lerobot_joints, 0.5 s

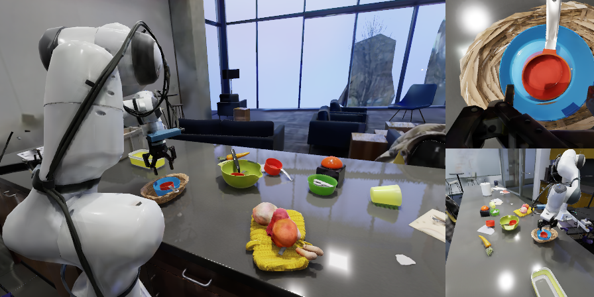R joints 37 19 17 -107 -14 114 -26, 372 441 111, 0 -23 -97, -100 5 -1, 73. Camera -37 -377 504, 65 69 -33, 71 -70 -6
{"j1.pos": 37.1, "j2.pos": 19.2, "j3.pos": 17.3, "j4.pos": -107.2, "j5.pos": -14.4, "j6.pos": 114.2, "j7.pos": -25.9, "grip.pos": 82}

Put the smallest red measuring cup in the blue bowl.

{"j1.pos": 37.0, "j2.pos": 14.7, "j3.pos": 17.9, "j4.pos": -103.7, "j5.pos": -12.0, "j6.pos": 106.5, "j7.pos": -28.6, "grip.pos": 82}
